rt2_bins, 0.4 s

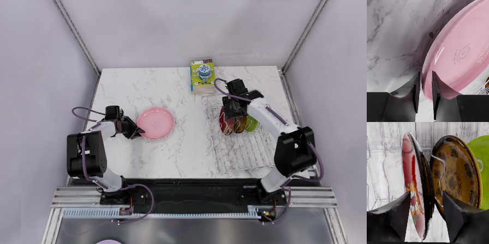R 352 -198 118, 47 0 -88, 12 -99 7, 45. L 315 259 22, 44 -33 -84, 55 -64 54, 17. Camera -159 11 955, 49 3 -87, 0 -100 -3

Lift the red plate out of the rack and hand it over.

0 128 128 128 128 128 128 136 123 131 137 128 128 128 206
